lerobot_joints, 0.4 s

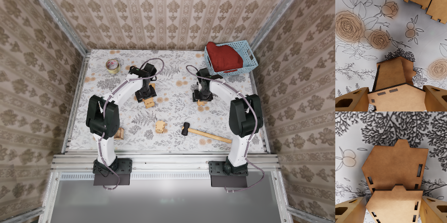R joints 18 123 88 -50 1 14, 397 -182 12, 7 1 -100, 6 -100 0, 51. L joints -25 121 96 -63 -1 -48, 379 142 63, 3 1 -100, 41 -91 1, 54. Camera 23 21 850, 33 0 -94, 2 -100 1
{"right_j1.pos": 17.9, "right_j2.pos": 123.4, "right_j3.pos": 87.5, "right_j4.pos": -49.8, "right_j5.pos": 0.8, "right_j6.pos": 13.7, "right_grip.pos": 54, "left_j1.pos": -24.8, "left_j2.pos": 121.4, "left_j3.pos": 96.4, "left_j4.pos": -63.1, "left_j5.pos": -1.4, "left_j6.pos": -47.6, "left_grip.pos": 58}

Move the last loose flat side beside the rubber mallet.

{"right_j1.pos": 17.8, "right_j2.pos": 123.3, "right_j3.pos": 87.0, "right_j4.pos": -49.7, "right_j5.pos": 1.2, "right_j6.pos": 13.6, "right_grip.pos": 44, "left_j1.pos": -24.9, "left_j2.pos": 126.5, "left_j3.pos": 97.5, "left_j4.pos": -65.4, "left_j5.pos": -1.9, "left_j6.pos": -47.7, "left_grip.pos": 47}
